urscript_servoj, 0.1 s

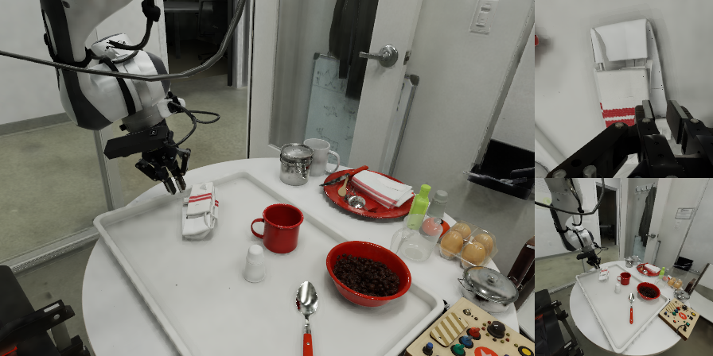R joints 12 47 21 -106 -59 141 38, 546 302 101, 22 -23 -95, -59 74 -32, 16. Camera 140 -341 559, 65 58 -50, 69 -72 6
servoj([0.2151, 0.8207, 0.3697, -1.8503, -1.0295, 2.4560, 0.6594])
rq_move(206)

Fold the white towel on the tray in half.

servoj([0.0154, 0.8291, 0.4839, -1.8373, -0.8557, 2.4883, 0.3439])
rq_move(207)
